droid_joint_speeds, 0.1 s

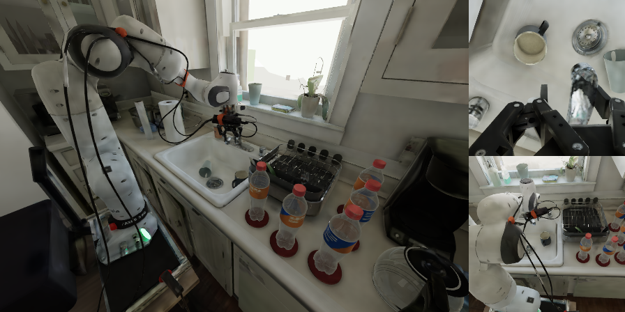R joints -4 -1 5 -126 3 129 -33, 547 15 145, 8 4 -100, -54 84 -1, 51. Camera 0 -594 563, 58 61 -54, 73 -69 0

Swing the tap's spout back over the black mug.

[-0.12, 0.29, -0.05, 0.40, 0.05, -0.17, -0.75, 0.39]
